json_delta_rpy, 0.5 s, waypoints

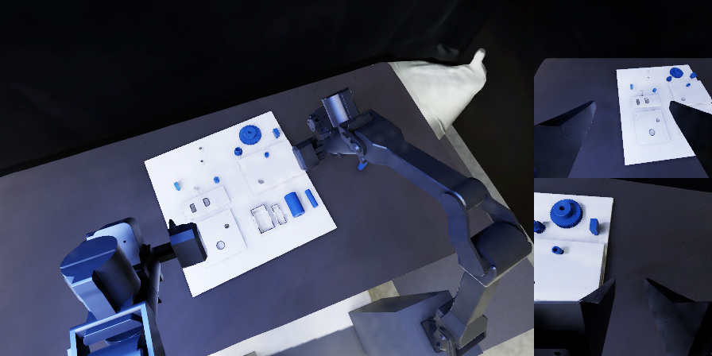R 499 -165 77, 50 9 -86, 17 -99 -1, 34. L 352 245 276, 76 -2 -65, -2 -100 1, 86. Camera 172 98 799, 36 -13 -92, -35 -94 0

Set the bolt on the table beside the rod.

{"right": {"position": {"x": 35.0, "y": 123.5, "z": -18.0}, "rotation": {"roll": -0.2, "pitch": 0.4, "yaw": 11.6}, "grip": 0.41}, "left": {"position": {"x": 0.1, "y": 0.0, "z": 0.1}}}
